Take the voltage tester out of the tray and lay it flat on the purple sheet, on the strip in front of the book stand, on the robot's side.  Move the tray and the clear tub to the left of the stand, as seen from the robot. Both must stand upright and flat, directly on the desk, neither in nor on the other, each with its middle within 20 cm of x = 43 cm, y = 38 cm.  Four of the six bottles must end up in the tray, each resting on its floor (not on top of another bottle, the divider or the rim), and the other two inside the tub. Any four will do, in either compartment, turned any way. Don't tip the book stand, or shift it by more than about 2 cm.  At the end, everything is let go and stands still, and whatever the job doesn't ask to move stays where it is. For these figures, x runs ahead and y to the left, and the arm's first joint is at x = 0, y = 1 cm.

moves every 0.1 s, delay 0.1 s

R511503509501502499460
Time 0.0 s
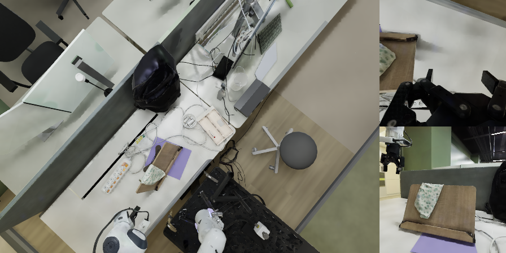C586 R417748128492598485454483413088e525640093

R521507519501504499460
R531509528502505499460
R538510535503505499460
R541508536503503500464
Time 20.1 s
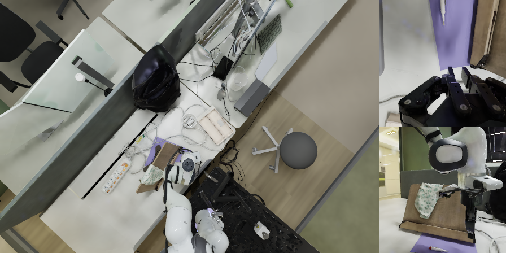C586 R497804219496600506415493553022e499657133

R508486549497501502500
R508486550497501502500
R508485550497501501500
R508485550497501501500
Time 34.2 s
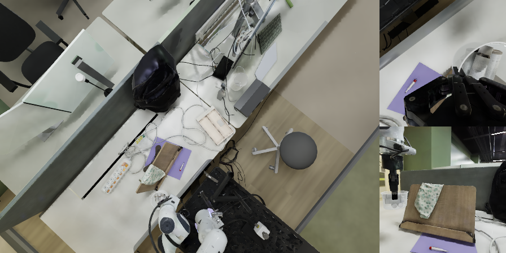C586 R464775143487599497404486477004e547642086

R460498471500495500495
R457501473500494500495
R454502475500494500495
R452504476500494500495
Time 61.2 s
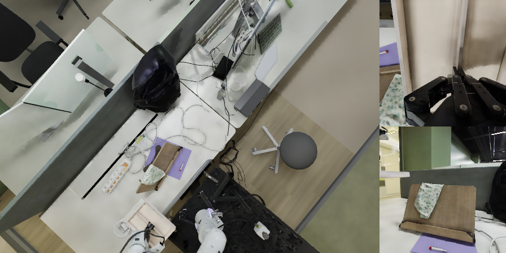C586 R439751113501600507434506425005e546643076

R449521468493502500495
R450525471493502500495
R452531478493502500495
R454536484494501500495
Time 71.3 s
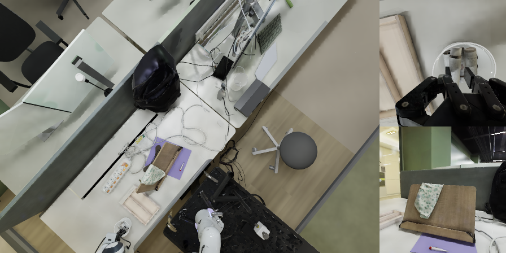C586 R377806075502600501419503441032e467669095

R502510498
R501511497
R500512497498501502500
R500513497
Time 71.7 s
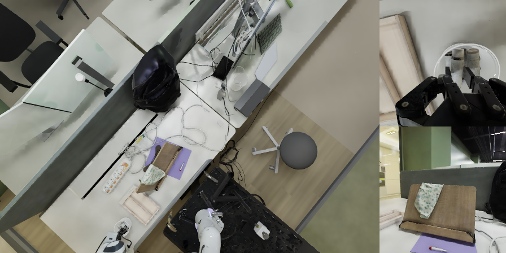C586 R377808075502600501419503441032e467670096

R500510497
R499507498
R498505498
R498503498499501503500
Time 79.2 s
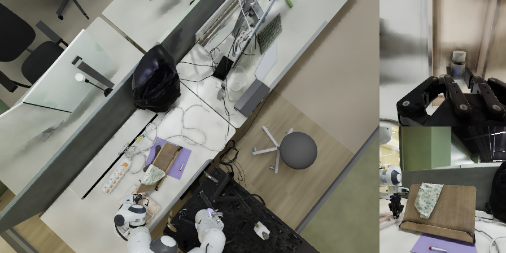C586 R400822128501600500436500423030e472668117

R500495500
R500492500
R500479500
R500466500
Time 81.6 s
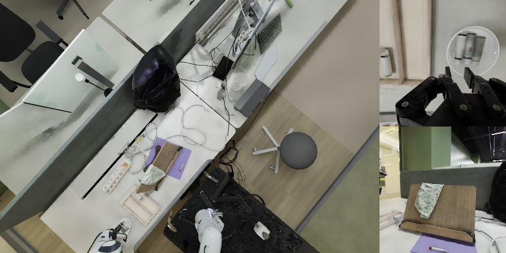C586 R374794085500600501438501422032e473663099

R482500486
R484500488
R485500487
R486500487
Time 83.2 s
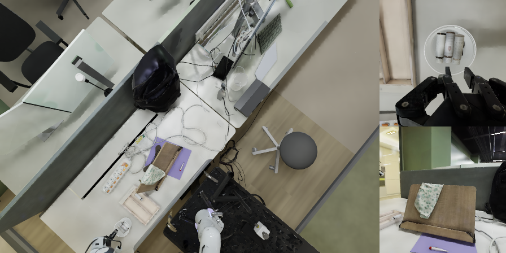C586 R367793076500600501436500423032e468668095

R498500498
hold
hold
hold
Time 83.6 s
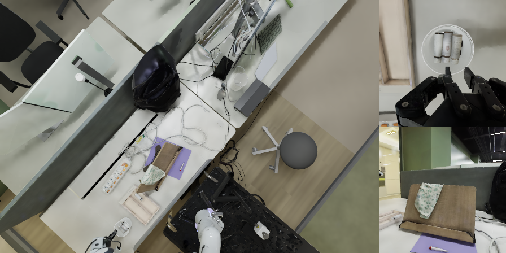C586 R366794075500600500436500423032e468668095

hold
R512507495500502499468
R523515490500504499468
R531524486500506500472
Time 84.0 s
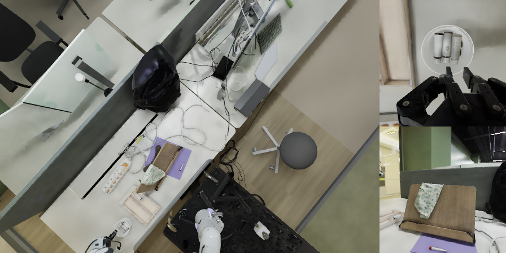C586 R367794075501600500435501424023e468669095

R534530485500507501481
R527535489500505502491
R520535495500503502500
R511532500
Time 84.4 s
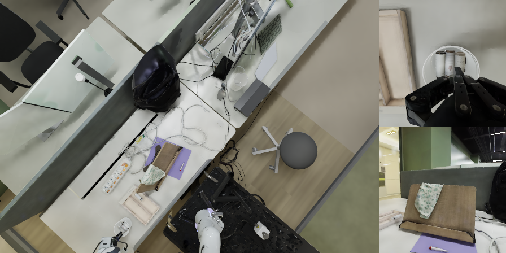C586 R375803070503600500431502428000e467669094

R506526503
R503521502500501503500
R502517501500500503500
R504513499501500503500
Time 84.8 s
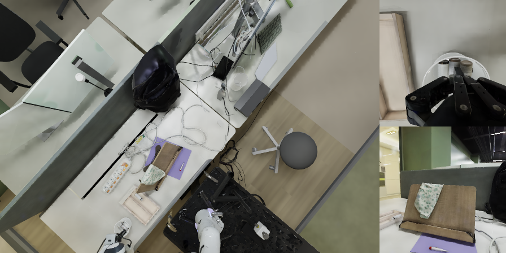C586 R377811069503600499430502428000e465672094

R505509498501500503500
R506507497501500503500
R507509498
R507511499
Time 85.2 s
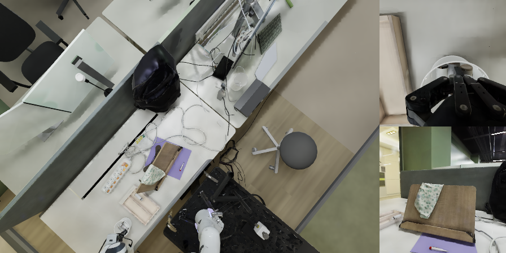C586 R378813068502600500430502428000e464673093

R508513498
R507513498
R506512500
R505510501
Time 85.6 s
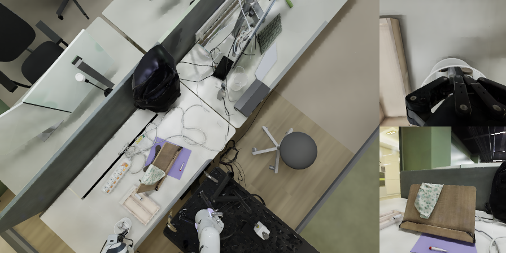C586 R379814067502600500430502428000e464673092

R503509503
R502506505
R502504504
R502504504
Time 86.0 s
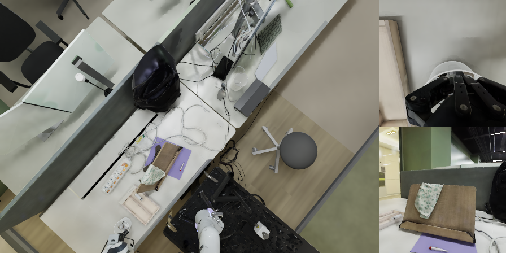C586 R379815067501600500430501428000e464673092

R502504504
R502504504
R502504504
R502504504
R502504504
R502504504
R502504504
R502503504
R502497504
R502491504
R502477504
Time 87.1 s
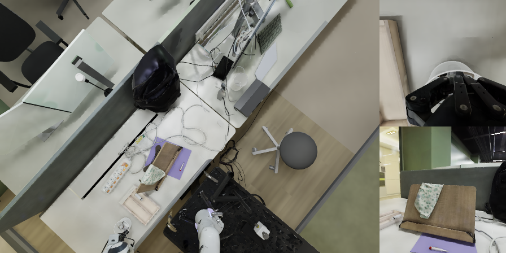C586 R379816067501600500430501428000e464673091

R502464504
R498453507
R496446510500499499500
R489449514499497498500
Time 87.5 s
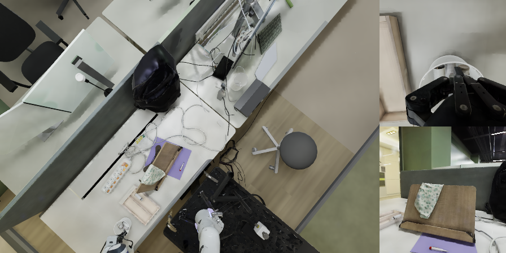C586 R377809067499600501430500428000e466671092

R482455517499494498500
R481467514498494498500
R484477509498495498500
R489484504497496497500
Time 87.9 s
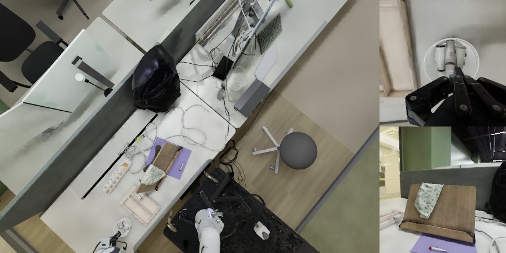C586 R371798073498600503432500426000e469667093

R492488500497496497500
R493490499497496497500
R492492499497496497500
R492492499497497497500
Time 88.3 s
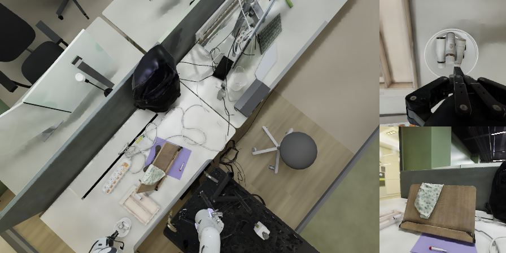C586 R369796075498600503434501425000e469667094

R492492499497497498500
R494493498496497498500
R497494497496498498500
R499494496497498497500
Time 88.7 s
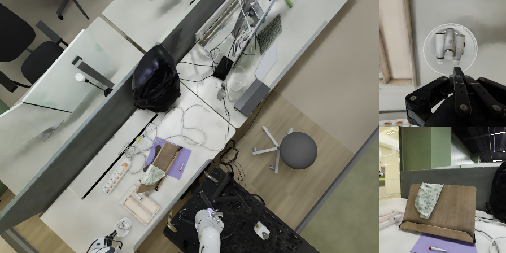C586 R366795076498600503435501424000e468668094

R500495495497498497500
R500494494497498497500
R500495494497498498500
R500495496497498498500
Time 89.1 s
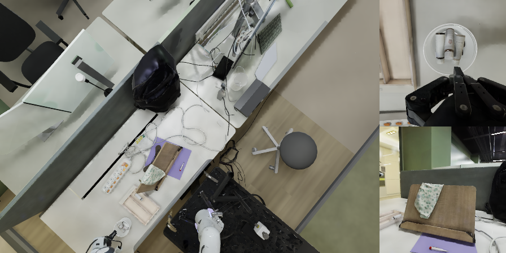C586 R366795076499600502435501424000e468668094

R500497498
hold
hold
hold
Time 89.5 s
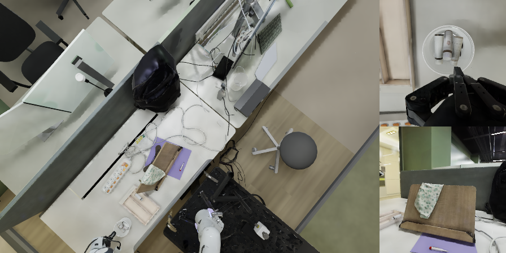C586 R366793075501600500436500423000e468668095

hold
hold
hold
hold
R507510500505504506532
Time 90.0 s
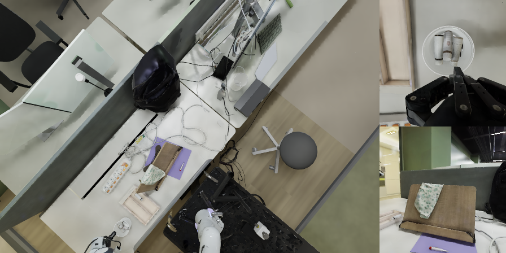C586 R366794075501600500436500423000e468669095

R514520499509506511532
R516530500511507512529
R519532500509506510520
R516525502507504507511
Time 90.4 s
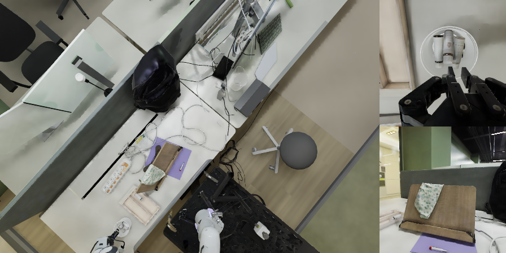C586 R368800074495600506433501426026e467669092

R509519505505503506500
R503515507503502505500
R500513506502502504500
R499512505502501504500
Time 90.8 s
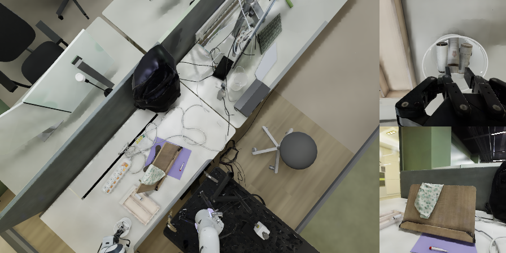C586 R371807075492599509432501427032e467670089

R499509504502501503500
R499508502502501503500
R498508502502501503500
R497509502502501504500
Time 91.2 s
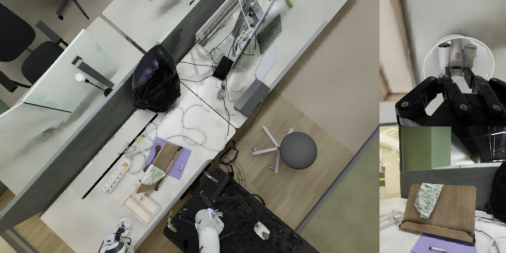C586 R372810075492599509431501427032e466671089

R496509502502500504500
R496507502502500504500
R496504501501500503500
R496501501501501503500
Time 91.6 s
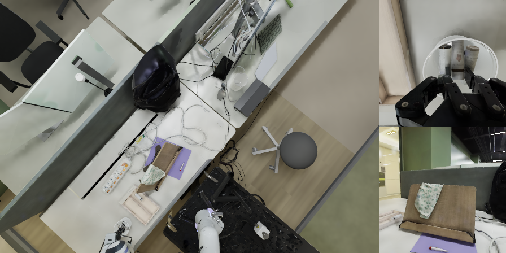C586 R372812076492599509431501427032e465672089

R495500501501501503500
R496500501501501503500
R496500501501501503500
R497500501502500503500
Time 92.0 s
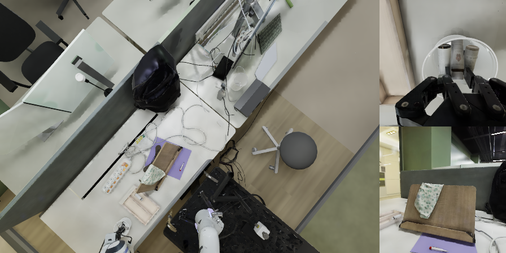C586 R371812076491599509431501428032e465673089

hold
hold
hold
R502500501
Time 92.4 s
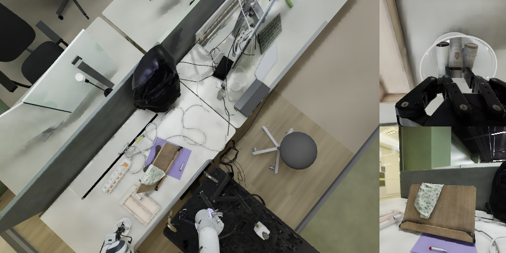C586 R370812076489599511431500428032e464673088

R502500502
R502500501
R502500501
R502500500
R502500500
R502499500500500500468
R502499500500500500468
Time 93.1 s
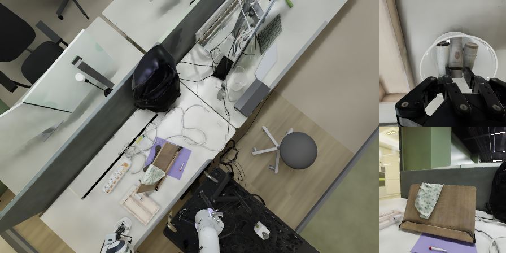C586 R370812076489599511431500428031e464673088

R503499501500500499471
R503500501500500499477
R503491501498500498477
R502483501497500496477
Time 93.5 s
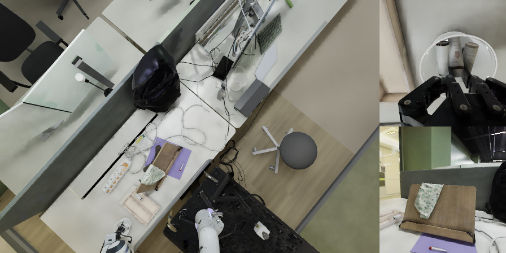C586 R370812076488599511431500427022e465673089

R501477502492499490490
R499473502486498484490
R494471502482497481490
R489472502480496480490
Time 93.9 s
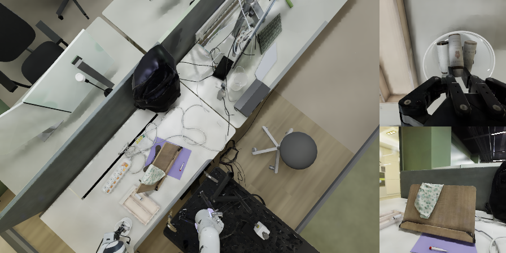C586 R372808077498600505431502428022e465672092

R487476499479496480490
R485482495477495479490
R485487493476496479490
R485490493475496479490
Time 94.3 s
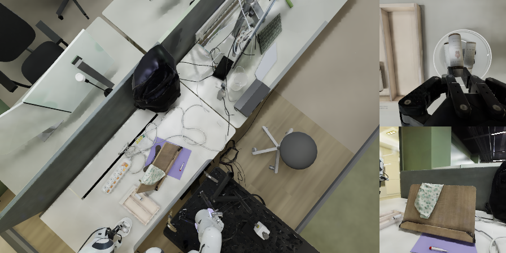C586 R373800080519598490433505426022e463675101

R490491500478497484490
R496491506481498488490
R508495512486498493490
R518496516490499496490
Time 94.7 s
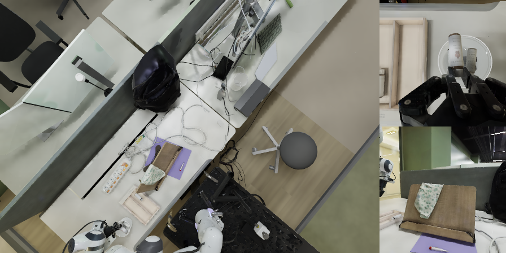C586 R374799083535590476435505424022e458684106

R526497517492499498490
R534497518493499499490
R538496519494499501490
R539495520495499502490
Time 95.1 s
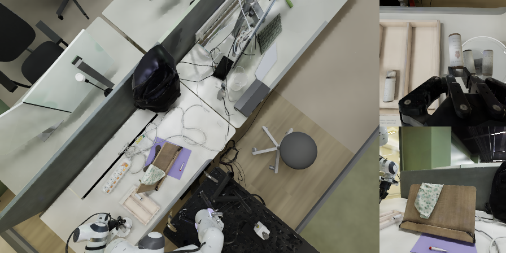C586 R381801091539588472436505423022e460683111

R540495520496500502490
R540495521496500503490
R540496521496500503490
R540496522496500503490
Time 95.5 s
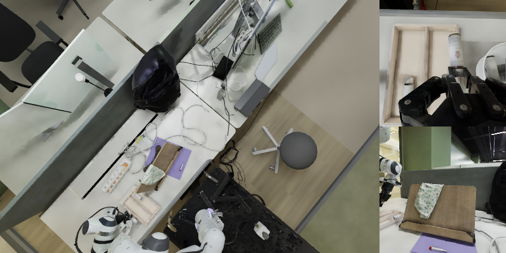C586 R393803098540587471436504423022e465676115

R539496523497500503490
R538497523497500503490
R536501523497500503490
R535505522497500503490
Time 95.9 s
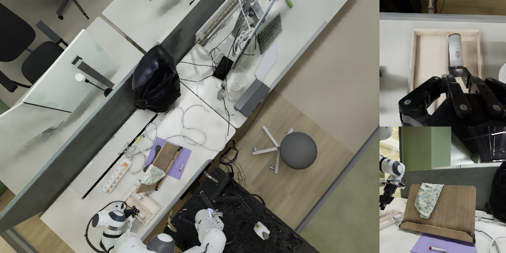C586 R405805107540587471436504423022e471670117

R529514518497500504490
R522519514497500504490
R513516508497500503490
R504516503497500503490
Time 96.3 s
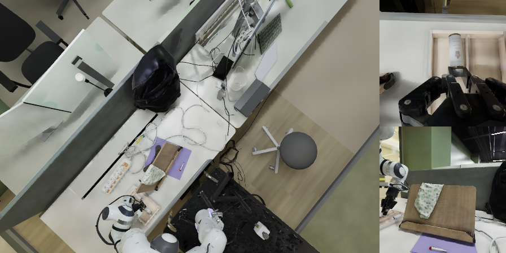C586 R416810113540587471436503423022e474668119

R497516501498500503490
R493518500498499503490
R492518500497499503490
R492516501498499503490
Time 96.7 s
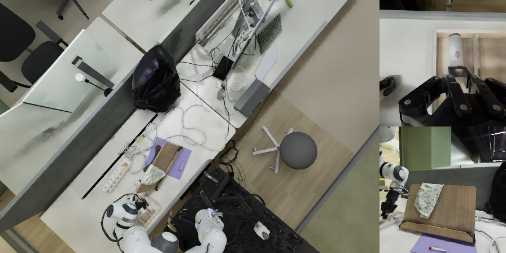C586 R419815114539587470436503424022e473669120

R491511501498499503490
R490509501498499502490
R490508501498499502490
R489509501498499502490
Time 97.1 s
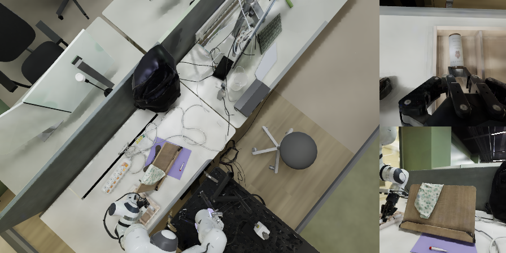C586 R419819114539587470435503424022e472671121

R488511501498499503490
R488510502499499503490
R488507502499499502490
R488504502
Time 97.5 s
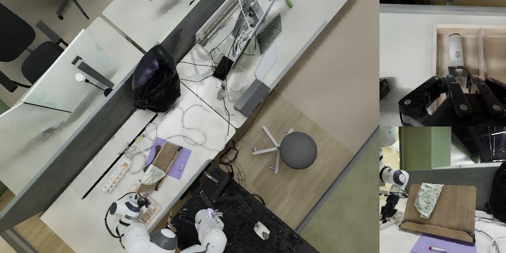C586 R420821113539587469435502424022e471672122

R487502502499498502490
R487501502499498502490
R487501502499498502490
R488501502
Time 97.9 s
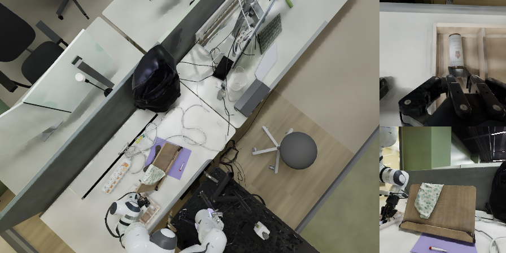C586 R419821114539587470436502424022e471673122

R492502501
R496501500
hold
R502499499
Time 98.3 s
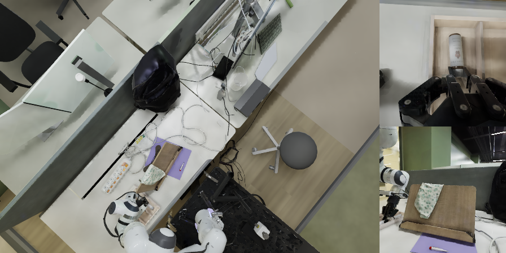C586 R416822114537588470437501423022e470674122

R502498499
R502498499
R502498499
R502498499
R501498499
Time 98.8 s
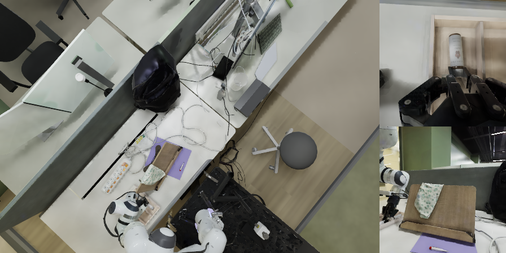C586 R416822114538587470437501423022e470674122

R501498499
hold
hold
R500498500500501501514
R500497500500500501510
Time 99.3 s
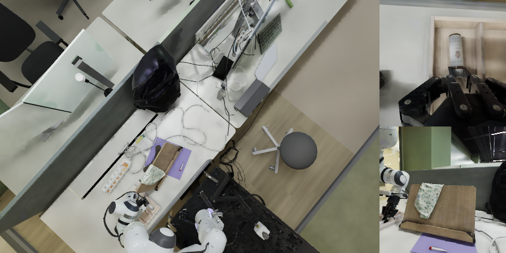C586 R417822114538587469436501423022e470674122

R500497500500500501510
R500496500
R501494500
R501493500
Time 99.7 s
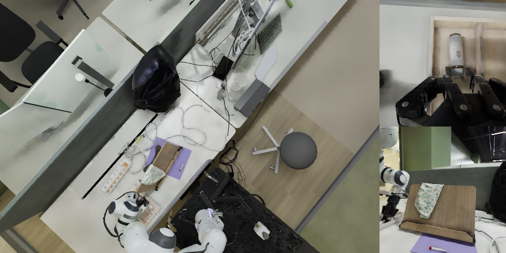C586 R416822114538587469436500423031e470674122

R502481500502500502500
R503469499503500504500
R502458497505500506500
R502450494506500507500
